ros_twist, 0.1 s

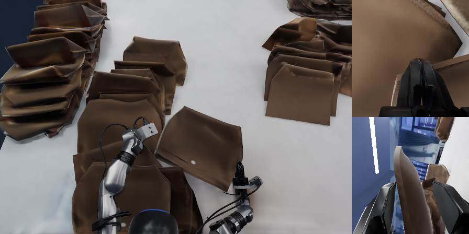R 335 -307 138, 93 7 37, 38 -10 -92, 43. L 425 105 141, 32 -13 -94, -85 -48 -23, 0. Camera 48 -31 1028, 49 -1 -87, 2 -100 2

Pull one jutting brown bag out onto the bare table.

right_twist: {linear: {x: 0.000, y: 0.000, z: 0.000}, angular: {x: 0.00, y: 0.00, z: 0.00}}
right_gripper: {position: 0.014}
left_twist: {linear: {x: 0.000, y: 0.000, z: 0.000}, angular: {x: 0.00, y: 0.00, z: 0.00}}
left_gripper: {position: 0.000}
